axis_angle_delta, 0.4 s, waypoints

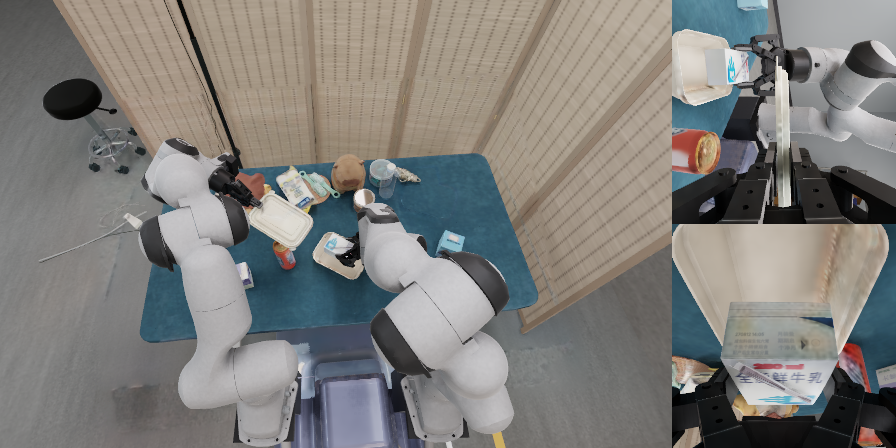R 414 3 119, 37 60 -71, -85 52 0, 59. L 503 278 269, -51 -83 -21, -11 -17 98, 8. Camera -99 38 1171, 50 -1 -87, -2 -100 0

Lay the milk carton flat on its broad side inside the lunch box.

right position: 0.0 0.5 -3.0; rotation: -0.22 0.79 0.57 0.3; gripper: 2.0
left position: 0.0 0.0 0.1; rotation: 0.87 -0.44 0.22 0.9; gripper: 0.0
